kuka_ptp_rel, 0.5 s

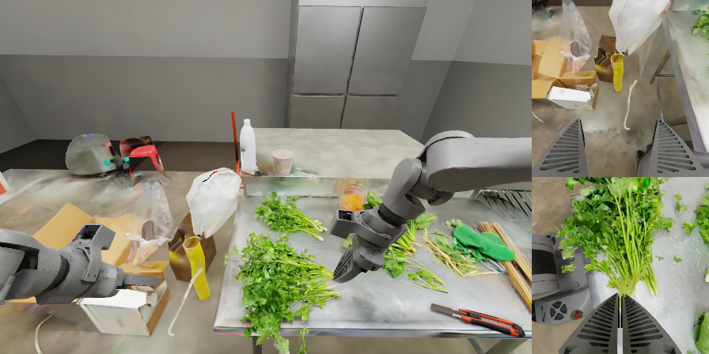R joints 65 -69 -127 -131 61 -55 26, 403 -174 108, 7 26 -96, 96 -26 0, 3. L joints 90 57 -44 -137 -124 67 62, 377 371 116, 50 1 -87, 1 -100 -1, 119. Base. Camera 42 26 636, 86 0 -51, 0 -100 1

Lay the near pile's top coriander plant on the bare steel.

R: PTP_REL {A1 -1.02, A2 -3.36, A3 2.60, A4 -2.20, A5 14.46, A6 -5.75, A7 -15.11}
R: GRIP(0.9)
